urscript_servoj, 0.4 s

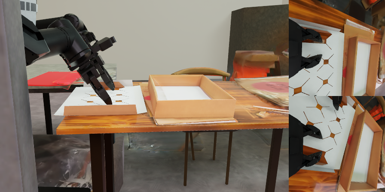R joints -27 -13 73 -101 -79 37 -66, 299 132 17, 43 27 -86, 45 -89 -5, 57. L joints 34 19 27 -131 39 68 5, 278 388 18, 51 1 -86, 12 -99 6, 54. Camera 480 -831 292, -4 97 -25, 100 5 0
servoj([-0.4743, -0.2284, 1.2755, -1.7701, -1.3837, 0.6481, -1.1526]) # right
rq_move(98) # right
servoj([0.6021, 0.3273, 0.4752, -2.2837, 0.6809, 1.1825, 0.0837]) # left
rq_move(107) # left

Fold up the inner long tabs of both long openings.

servoj([-0.4624, -0.2329, 1.2839, -1.7572, -1.3676, 0.6336, -1.1356]) # right
rq_move(94) # right
servoj([0.6105, 0.3341, 0.4567, -2.2571, 0.6671, 1.1521, 0.0722]) # left
rq_move(105) # left
